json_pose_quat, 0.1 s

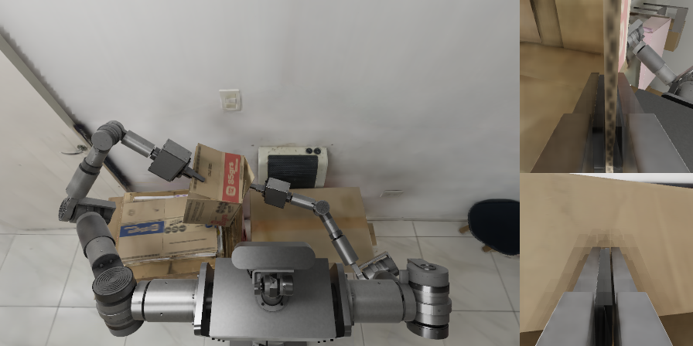R 460 79 384, 31 95 5, 2 5 -100, 0. L 379 232 577, -26 -79 -56, 0 -57 82, 2. Camera -109 17 1438, 51 2 -86, 1 -100 -2
{"right": {"position": [0.460, 0.079, 0.384], "rotation": [0.715, -0.681, 0.106, -0.113], "gripper": 0.000}, "left": {"position": [0.379, 0.232, 0.577], "rotation": [0.457, 0.880, -0.060, -0.114], "gripper": 0.002}}

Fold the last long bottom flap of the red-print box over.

{"right": {"position": [0.444, 0.103, 0.391], "rotation": [0.717, -0.680, 0.105, -0.109]}, "left": {"gripper": 0.000}}
